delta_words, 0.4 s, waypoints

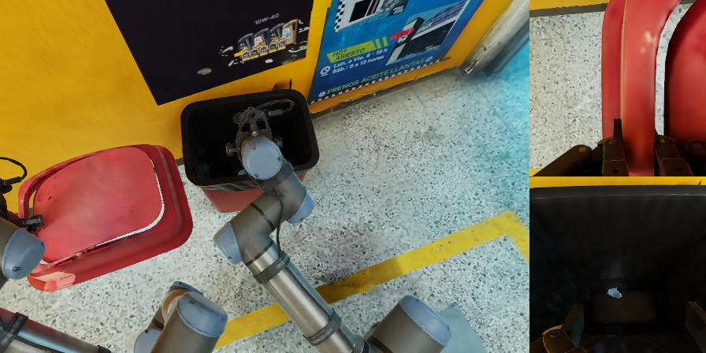R -34 851 457, -10 82 57, 99 0 17, 84. L -581 829 195, -17 98 14, 93 11 36, 20. Camera 1381, 0 92 38, 100 0 0

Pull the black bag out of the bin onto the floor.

R right 2 down 3 near 12 tipaway 1 close 8 L down 1 near 1 tipaway 0 close 19
